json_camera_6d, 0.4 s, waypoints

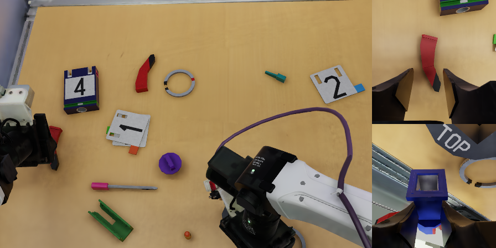R 138 249 743, -2 70 71, 81 -40 42, 31. L -306 40 903, 11 -36 93, 99 -4 -13, 46. Camera 854, -10 -43 -90
{"right": {"position": [0.138, 0.249, 0.743], "rotation": [-0.585, -0.587, 0.560, 0.811, -0.403, 0.424], "gripper": 0.031}, "left": {"position": [-0.306, 0.040, 0.903], "rotation": [-0.081, -0.933, -0.351, 0.991, -0.037, -0.128], "gripper": 0.046}}

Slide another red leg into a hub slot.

{"right": {"position": [0.176, 0.246, 0.728], "rotation": [-0.879, -0.168, 0.445, 0.385, -0.801, 0.458], "gripper": 0.017}, "left": {"position": [-0.308, 0.039, 0.906], "rotation": [-0.041, -0.925, -0.378, 0.995, -0.003, -0.099], "gripper": 0.048}}
